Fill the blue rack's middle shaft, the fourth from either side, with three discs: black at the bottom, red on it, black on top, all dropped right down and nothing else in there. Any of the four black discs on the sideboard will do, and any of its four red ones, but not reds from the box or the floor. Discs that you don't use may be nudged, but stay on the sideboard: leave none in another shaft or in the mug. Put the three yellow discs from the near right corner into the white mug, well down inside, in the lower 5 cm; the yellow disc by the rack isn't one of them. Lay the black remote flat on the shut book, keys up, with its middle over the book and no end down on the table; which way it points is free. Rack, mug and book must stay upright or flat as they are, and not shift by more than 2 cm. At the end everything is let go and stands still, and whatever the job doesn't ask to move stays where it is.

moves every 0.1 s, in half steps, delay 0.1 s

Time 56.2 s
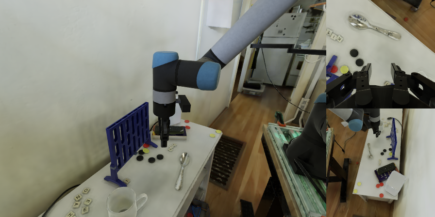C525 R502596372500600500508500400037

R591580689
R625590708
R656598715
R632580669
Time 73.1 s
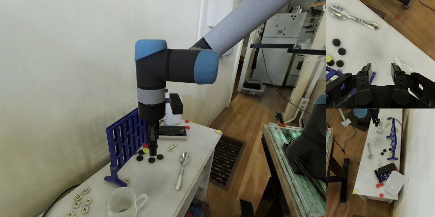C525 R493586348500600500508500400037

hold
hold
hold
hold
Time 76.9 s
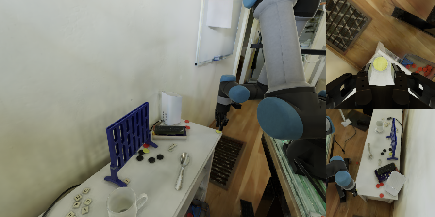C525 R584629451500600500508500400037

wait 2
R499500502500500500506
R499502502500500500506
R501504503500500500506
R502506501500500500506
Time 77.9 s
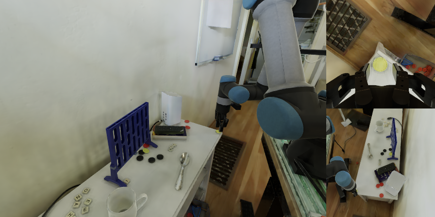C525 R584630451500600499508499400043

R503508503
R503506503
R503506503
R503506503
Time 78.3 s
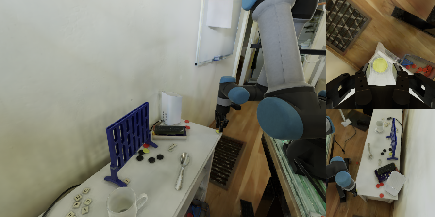C525 R584631451500600499508499400043

R503506503
R501506503
R501506503
R501508503
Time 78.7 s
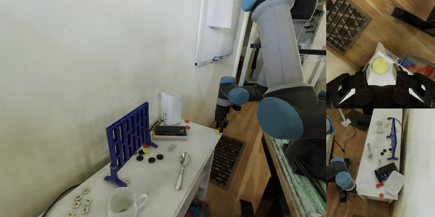C525 R584632451500600499508499400043

R501506503
R501506503
R501506503
R501506503
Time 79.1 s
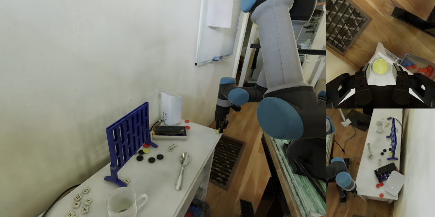C525 R584633451500600499508499400043

R501506503
R501508503
R501506503
R501506503
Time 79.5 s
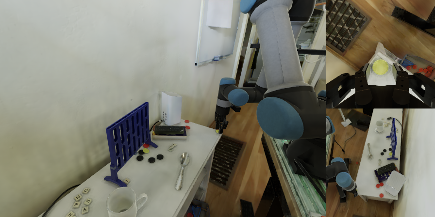C525 R584633451500600499508499400043

R501504503
hold
hold
hold
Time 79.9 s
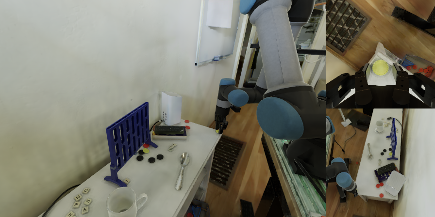C525 R584634451500600499508499400043

hold
R502498501502500501460
R502496501500500500460
R500496500500500500460
R501496498
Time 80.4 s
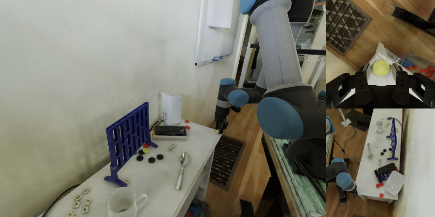C525 R584634452500600500508500400035

R496482494500500500472
R492470492500500500471
R467448464500500500471
R444428437
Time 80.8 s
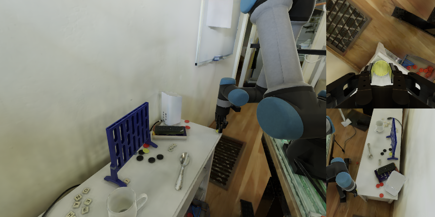C525 R584633451500600500508500400029

R422414412
R409406396
R403402387
R400402383
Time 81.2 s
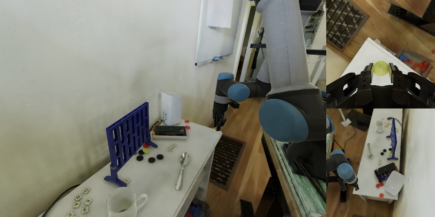C525 R576624443500600500508500400029

R422424408
R422424408
R421422405
R412414395
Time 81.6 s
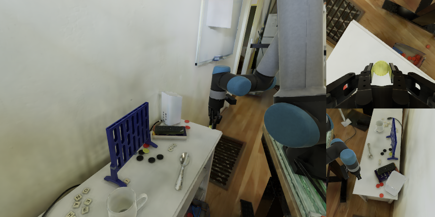C525 R565613431500600500508500400029

R404408387
R426428410
R449450435
R471470461
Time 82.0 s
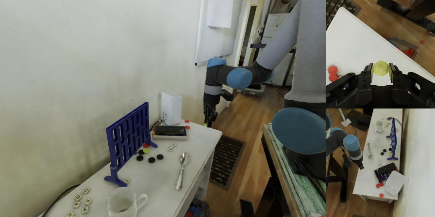C525 R554603418500600499508499400029

R484482480
R492490492
hold
R502502505
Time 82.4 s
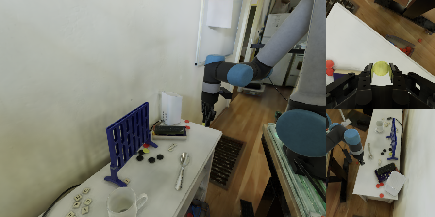C525 R552600415500600500508500400029

R505504509
R506506507
R504506506
R503506503
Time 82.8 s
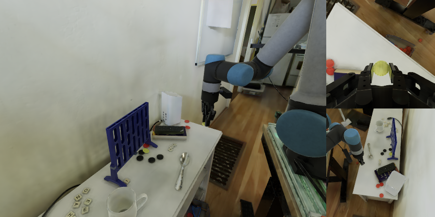C525 R552600415500600500508500400029

R502504501
hold
hold
R491500496
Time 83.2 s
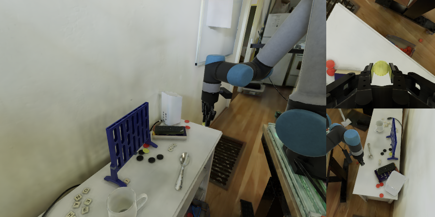C525 R552601416500600500508500400029

R465500490
R426500479
R379498463
R331500439
R287500403
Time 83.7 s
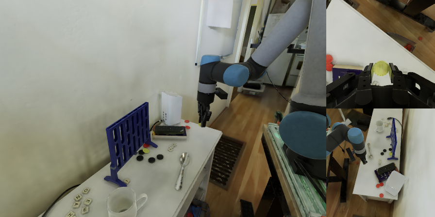C525 R543601413500600500508500400029

R252504362
R300504378
R290508341
R285512300
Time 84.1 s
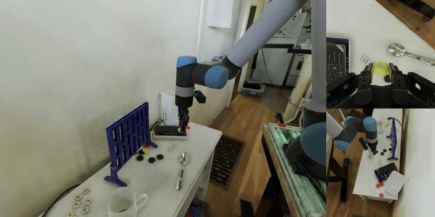C525 R516602400500600500508500400029

R330510332
R323512288
R374510336
R367514293
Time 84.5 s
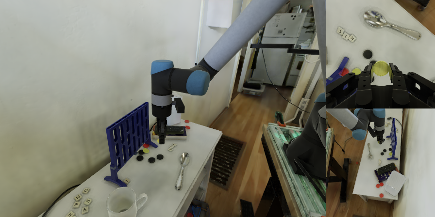C525 R497603381500600500508500400029

R369518257
R397514297
R405516275
R422516275
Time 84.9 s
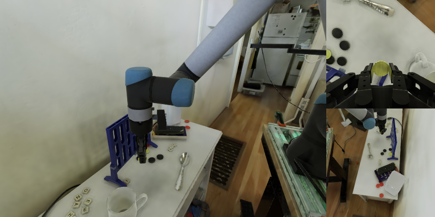C525 R480605353500600500508500400029

R436516283
R452514321
R471510375
R485504424
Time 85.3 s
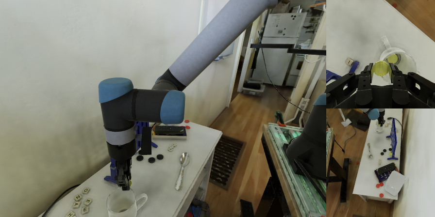C525 R472607329500600500508500400029

R494502458
R499500478
R498500488
R499498493
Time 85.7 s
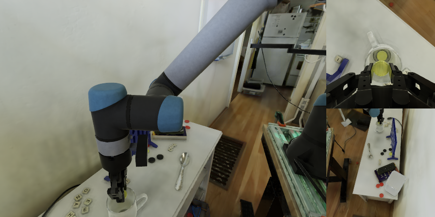C525 R472607325500600500508500400029

R500498496
hold
hold
hold
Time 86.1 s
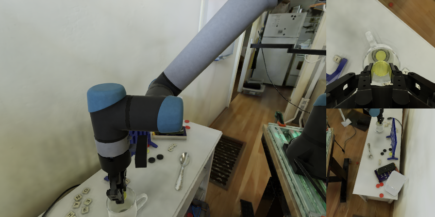C525 R472607324500600500508500400029

hold
R500502500
hold
R500506500
R500506500
R500508500
R500508500
R502510501
R502510501
R502510501
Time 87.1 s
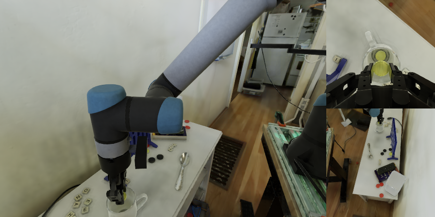C525 R471608324500600500508500400029

R502512501
R502512501
R502512501
R503512499
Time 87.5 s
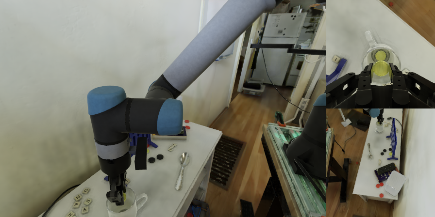C525 R471609324500600500508500400029

R503512499
R503512499
R502512501
R504512502
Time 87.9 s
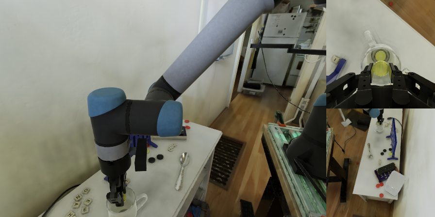C525 R471610324500600500508500400029

R504510502
R504508502
R504506502
R502506501
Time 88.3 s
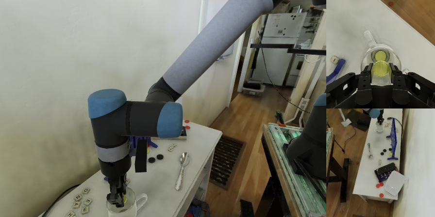C525 R471611324500600500508500400029

R502504501
hold
hold
hold
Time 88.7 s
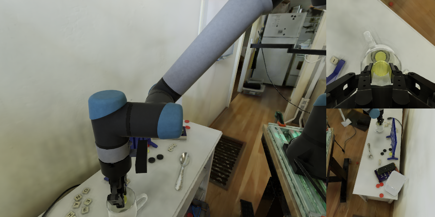C525 R472611324500600500508500400029

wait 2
R500500500500500500514
R500498500500500500508
R500498500500500500508
R500498500500500500508
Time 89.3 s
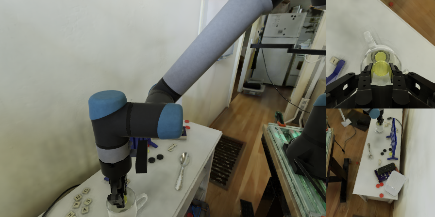C525 R472611324500600500508500400032

R500482500
R500466500
R513446521500506500500
R525430539502514501500
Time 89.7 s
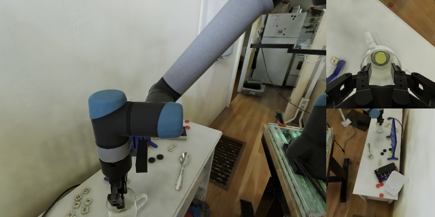C525 R472610324501600500508500400037

R523438538501514503500
R520454530501512503500
R511470520499506502500
R504482510
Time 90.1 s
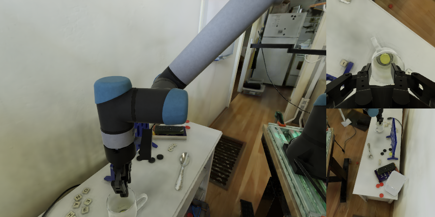C525 R475604328500600500502500400037

R502488505
R499492502
R500492500
R500496500
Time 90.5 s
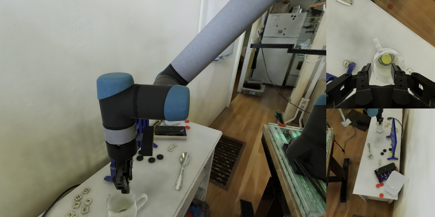C525 R475603329500600500502500400037

hold
hold
R497514527500506500500
R496546601500518500500
R507590699500536500500
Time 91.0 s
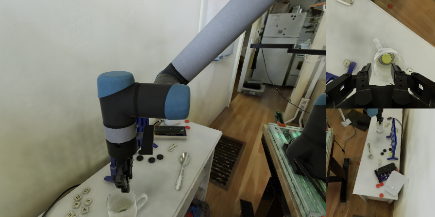C525 R475602331500600500501500400037

R508586686501534498500
R531618753501546498500
R531594693501536498500
R556614735501544498500
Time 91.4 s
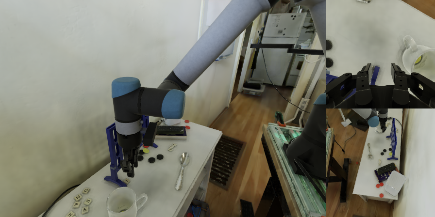C525 R475611353500600500487500401037

R548590677501534498500
R567598694501536498500
R566584665500532500500
R554566623500524500500
